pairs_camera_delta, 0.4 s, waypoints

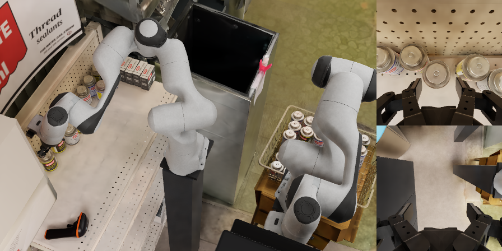R 306 396 1485, 0 55 84, 39 -77 50, 85. L -568 91 1882, -37 38 85, 39 -77 51, 53. Camera 1762, 0 -56 -83

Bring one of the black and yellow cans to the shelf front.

L: position x=-22 y=+24 z=+44 rotation rx=-0.3 ry=-0.2 rz=+0.0 grip=-1
